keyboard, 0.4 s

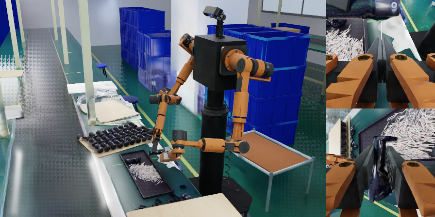R -48 805 1564, -17 63 -76, -22 73 65, 16. L 6 840 1524, -18 57 80, 98 1 21, 0. Camera 915, 0 34 94, 100 0 0

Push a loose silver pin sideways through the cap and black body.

R> x16 L> r1 w1
